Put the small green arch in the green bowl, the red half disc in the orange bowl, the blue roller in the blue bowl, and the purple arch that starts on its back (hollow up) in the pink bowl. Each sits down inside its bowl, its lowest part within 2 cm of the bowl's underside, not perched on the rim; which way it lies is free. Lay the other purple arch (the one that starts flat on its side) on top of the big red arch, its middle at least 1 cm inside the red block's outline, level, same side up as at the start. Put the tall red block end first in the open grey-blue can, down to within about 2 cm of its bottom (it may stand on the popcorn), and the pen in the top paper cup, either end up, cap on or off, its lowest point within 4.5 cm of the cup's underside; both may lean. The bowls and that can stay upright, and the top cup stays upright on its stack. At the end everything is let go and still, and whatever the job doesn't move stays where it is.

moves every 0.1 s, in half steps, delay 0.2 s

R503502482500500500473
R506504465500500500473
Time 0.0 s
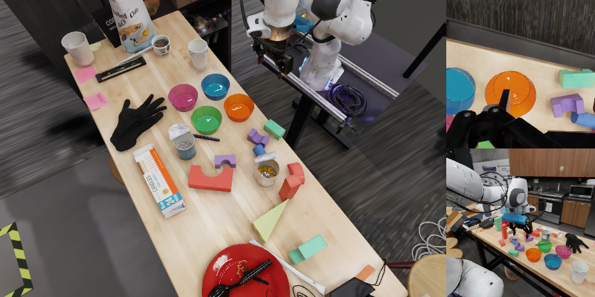C562 R542686420502600501568499427088e628603500

R509506436500504500477
R510506413500506500486
R509506396500510500500
R507506391499512498500
R507506389499514498500
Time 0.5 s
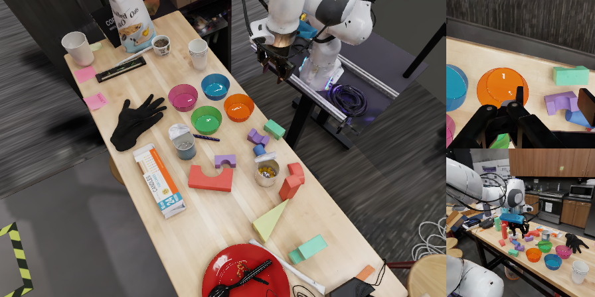C562 R544687414501600501568500427061e626602497

R505506389499516498500
R506504387497516499500
R506504387497516499500
R508504386497516499500
R508504386499516498500
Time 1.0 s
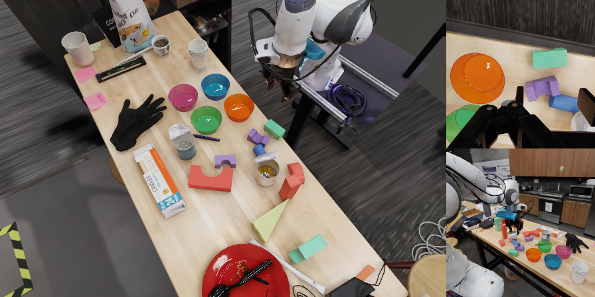C562 R546689397500600501563501422061e619599488

R508504386499516496500
R508506386499516496500
R507506384499516496500
R507506384499516498500
R507506384499516498500
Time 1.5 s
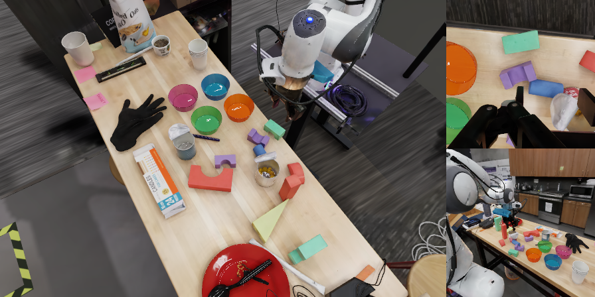C562 R549690377500600501556501417061e611598477

R506506387500516500500
R502506388500516500500
R502506388501516502500
R502506386501514502500
R502506386501514502500
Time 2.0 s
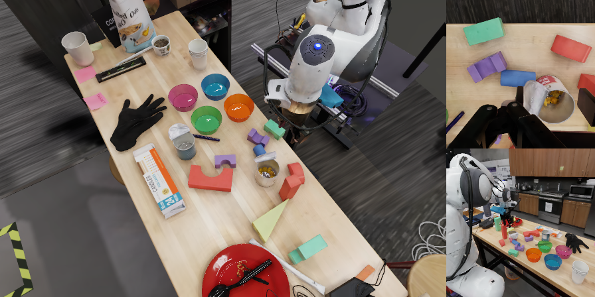C562 R552692361501600500549500413061e603599466

R502506388501514502500
R501506397500514500500
R499504418502512499500
R499502429502510499500
R498500440503508501500
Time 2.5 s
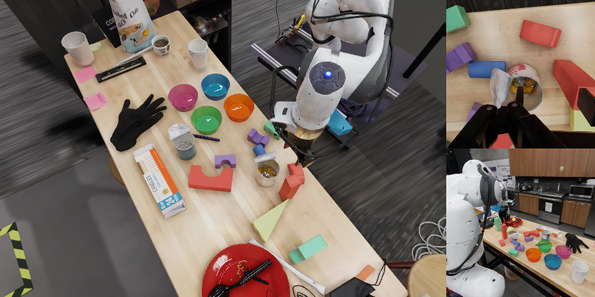C562 R554694344500600499543499410061e595603455

R500498448504506501500
R501496456504504501500
R501496462
R499496469
R497496471
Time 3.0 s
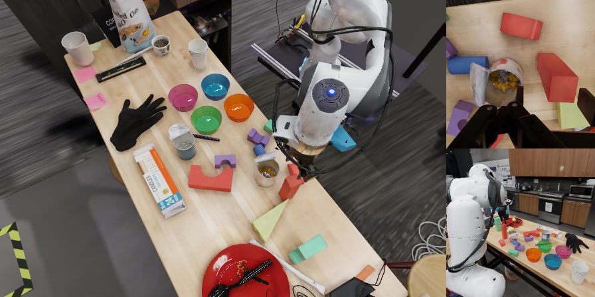C562 R555695334501600499540498408061e591606448

R498496473
R500496473
R501494477
R498494482
R498494488
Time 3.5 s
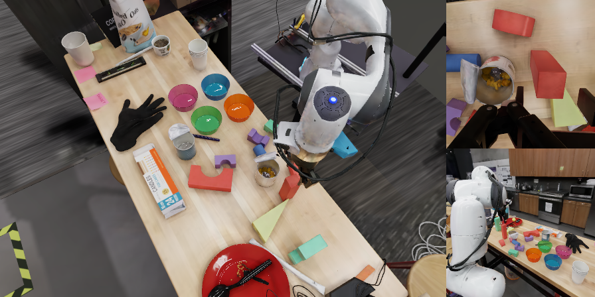C562 R555695330501600499540498408061e589608445

R498494492
R498494494
R498494494
R498494494
R498498494
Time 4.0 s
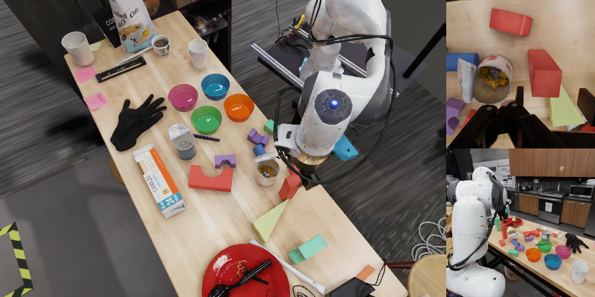C562 R555695329501600499540499408061e589609443

hold
hold
hold
hold
hold
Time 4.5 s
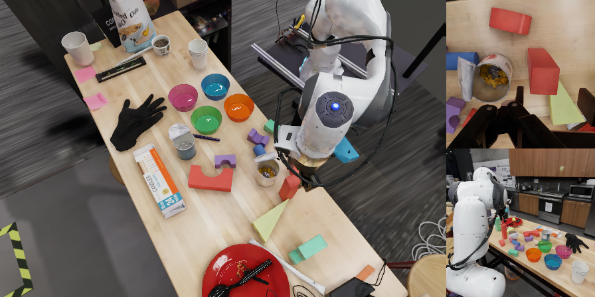C562 R555695328500600500539500408061e588610442

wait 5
R501516502
R503534503
R503554503500502500500
R503572501
R499574498
R499568498
R497552499
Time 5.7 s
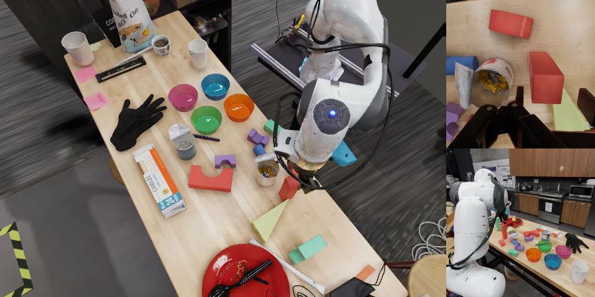C562 R556702329501600502539501408061e587610441

R497540499
R497524499
R496516499
R496510499495502504460
R496508499495502504460
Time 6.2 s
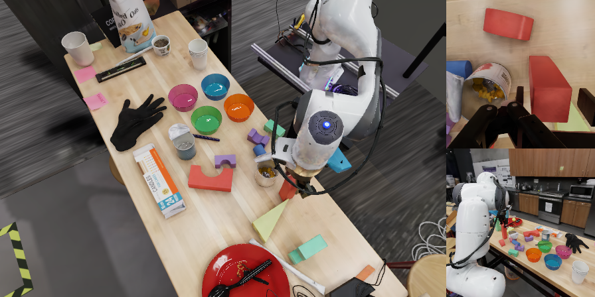C562 R556708329501600502539502408061e586612439

R496508501497500503460
R496508501496500501460
R497506503496500501462
R497504505498500501471
R496488508498500501471
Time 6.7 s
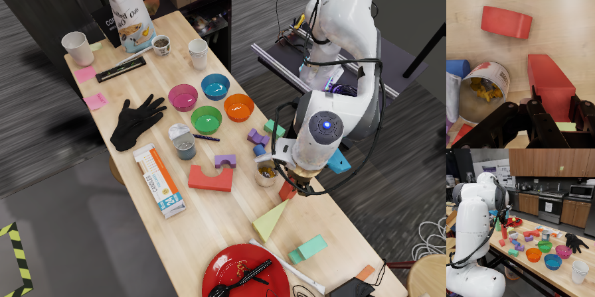C562 R556709328501600501538501408030e586612439

R495474510500500500471
R492454515
R491436519
R492428521
R495426523
